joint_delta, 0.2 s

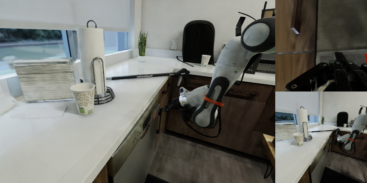R joints -37 63 4 -109 -27 222 1, 638 -293 -161, 76 -13 -64, 17 99 0, 0. Camera 416 469 309, 44 -80 -40, -87 -49 3

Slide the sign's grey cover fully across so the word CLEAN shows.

R505503505513507487499501
